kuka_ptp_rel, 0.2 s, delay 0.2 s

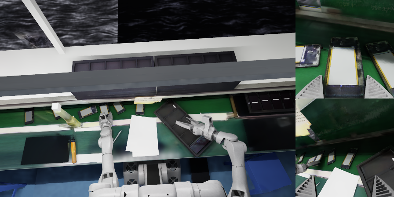R joints -97 -34 27 -120 52 -60 35, 431 -217 282, 55 66 -50, 37 -74 -56, 99. L joints 72 2 -9 -81 -8 32 7, 587 366 40, 70 20 -69, 27 -96 0, 73. Camera 52 24 1540, 40 -1 -91, -5 -100 -1

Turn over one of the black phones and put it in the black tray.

R: PTP_REL {A1 -0.64, A2 -1.34, A3 -0.24, A4 0.31, A5 2.04, A6 1.13, A7 -1.28}
R: GRIP(99.9)
L: PTP_REL {A1 -1.47, A2 4.09, A3 -3.02, A4 -5.58, A5 -2.94, A6 16.44, A7 -2.98}
L: GRIP(60.4)
